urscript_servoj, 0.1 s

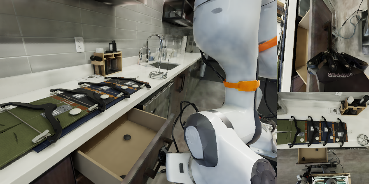R joints 59 31 16 -144 -73 121 61, 201 272 83, 64 -39 -66, -73 -3 -68, 14. Camera 80 649 523, 50 -78 -37, -83 -55 3
servoj([1.0381, 0.5386, 0.2846, -2.5210, -1.2787, 2.1166, 1.0642])
rq_move(215)

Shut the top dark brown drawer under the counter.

servoj([0.9924, 0.5403, 0.2326, -2.4934, -1.3411, 2.1424, 1.0176])
rq_move(255)
